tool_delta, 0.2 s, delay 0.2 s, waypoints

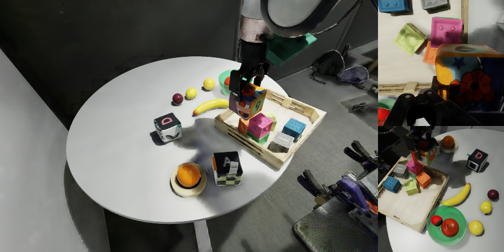R 145 344 453, 0 100 1, -78 1 -62, 79. Camera 547, -6 72 70, 100 9 0

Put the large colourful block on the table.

R438614530500501514460
